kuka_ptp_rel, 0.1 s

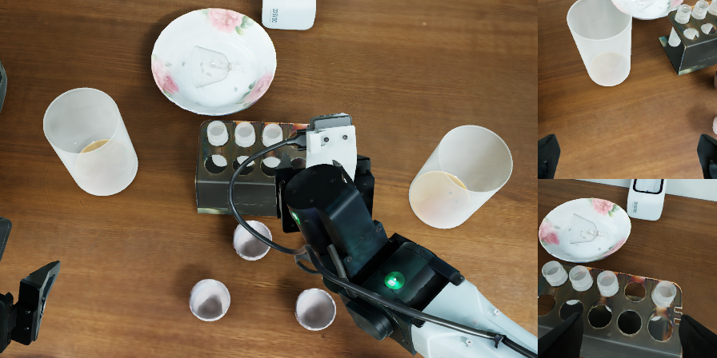R joints 43 66 41 -12 30 20, 302 -74 199, 84 14 -52, 16 -99 1, 59. L joints 44 33 49 -78 44 52, 164 247 234, 72 -26 -64, -33 -94 0, 87. Camera 4 3 856, 38 -4 -92, 1 -100 4

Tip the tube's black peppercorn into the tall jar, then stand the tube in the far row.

R: GRIP(59.8)
L: GRIP(87.7)
